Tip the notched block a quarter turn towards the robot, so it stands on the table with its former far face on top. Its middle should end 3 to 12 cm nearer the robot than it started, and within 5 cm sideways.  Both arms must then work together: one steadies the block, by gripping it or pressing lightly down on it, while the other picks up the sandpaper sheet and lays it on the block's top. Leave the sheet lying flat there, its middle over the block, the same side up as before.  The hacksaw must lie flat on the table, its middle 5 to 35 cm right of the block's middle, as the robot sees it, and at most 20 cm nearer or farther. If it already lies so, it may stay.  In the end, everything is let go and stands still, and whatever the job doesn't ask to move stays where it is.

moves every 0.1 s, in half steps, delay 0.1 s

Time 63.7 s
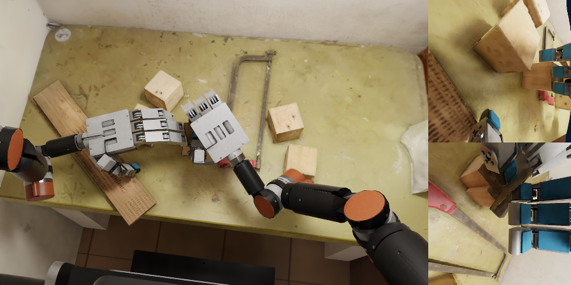C569 R484768360489591539499539408000e577721290 L450780343525596510572475565116e389702321

R497504494
R497502494
R497502494
R499502494
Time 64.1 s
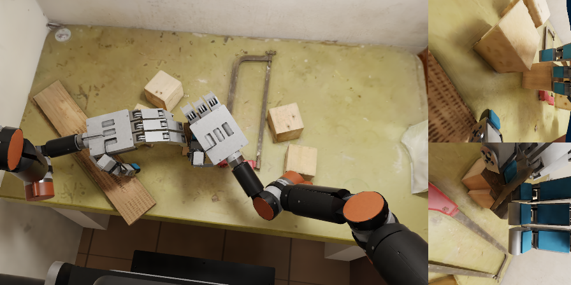C569 R484769358489591539499540408000e577721289 L450780343525596510572475565116e389702321

R500502496
R498504496
R498504496
R498502496
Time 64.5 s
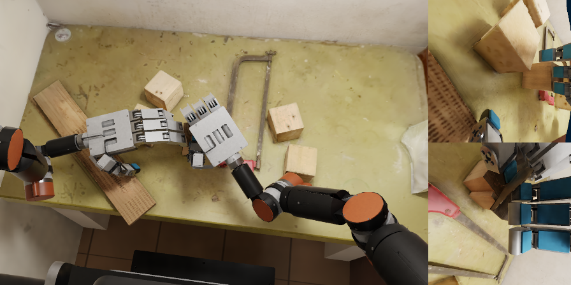C569 R484769358489591539499539408000e576722289 L450780343525596510572475565116e389702321

R500502496
R499502494
R500502496
R498504496
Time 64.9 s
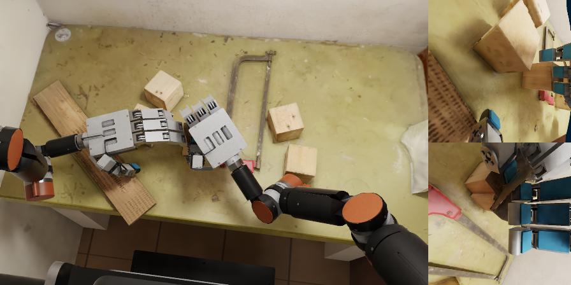C569 R483770357489591539499540408000e576722289 L450780343525596510572475565116e389702321

R498504496
hold
hold
hold
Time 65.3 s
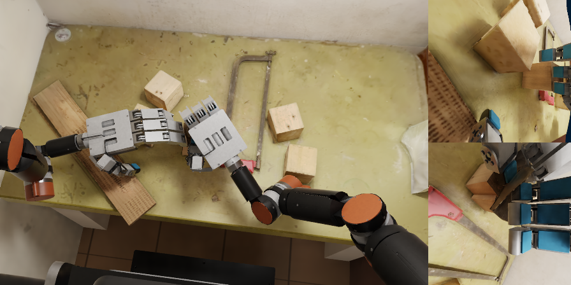C569 R483770356489591539499539408000e576723289 L450780343525596510572475565116e389702321

hold
R500496502500500500514
R503490506500500500514
R508494497500500500522
R512500484500500500513
